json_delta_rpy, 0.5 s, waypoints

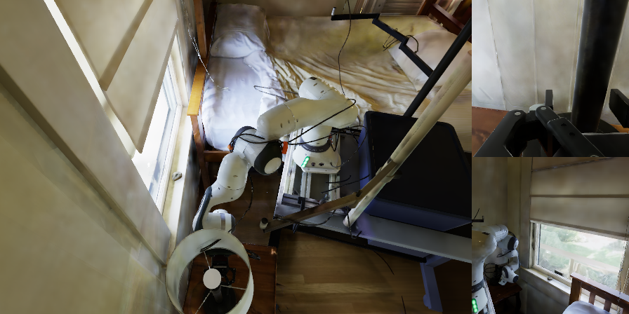R 244 643 -166, -30 93 -22, 95 31 2, 61. Camera 130 804 991, 17 -60 -78, -96 -27 0

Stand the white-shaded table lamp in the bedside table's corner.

{"arm": {"position": {"x": 3.4, "y": 6.5, "z": -4.7}, "rotation": {"roll": -1.6, "pitch": 0.6, "yaw": -1.4}, "grip": 0.00}}
